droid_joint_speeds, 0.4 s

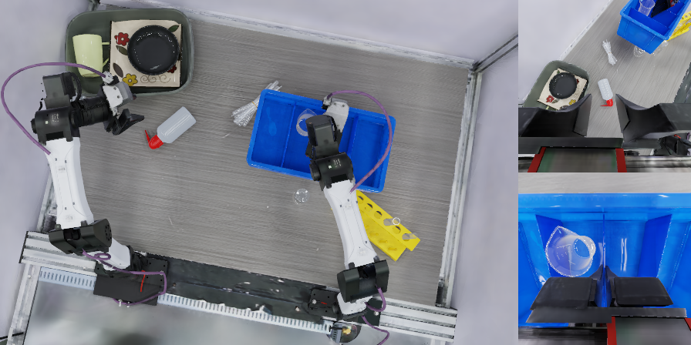R joints 24 107 100 -51 13 23, 419 -142 172, 55 0 -83, -3 -100 -2, 2. L joints 19 105 114 -77 58 63, 398 313 293, 48 -73 -49, -83 -56 2, 48. Camera 147 -22 1526, 12 1 -99, 18 -98 1

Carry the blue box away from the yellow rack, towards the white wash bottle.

[0.31, 0.02, 0.05, -0.10, 0.12, 0.22, 1.00, 0.00, 0.00, 0.00, 0.00, 0.00, 0.00, 0.44]
